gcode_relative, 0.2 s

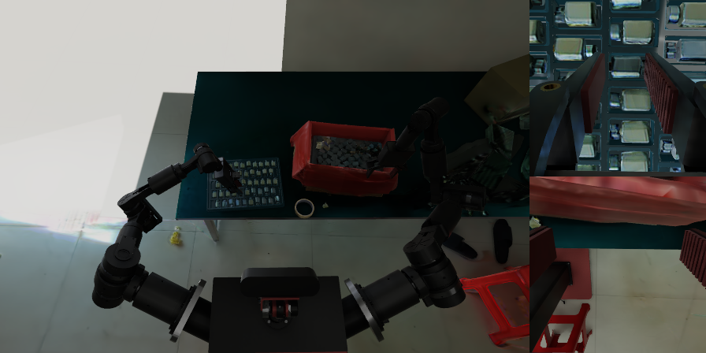R 452 -437 240, 2 0 -100, -1 -100 0, 86. L 499 141 42, 3 -32 -95, -100 -8 0, 32. Camera -127 37 1301, 48 -1 -88, -1 -100 1

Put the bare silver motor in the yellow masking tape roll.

T2 G91 G1 X0.0 Y-0.1 Z-1.1 A0.0 B0.0 C0.0 S32.3
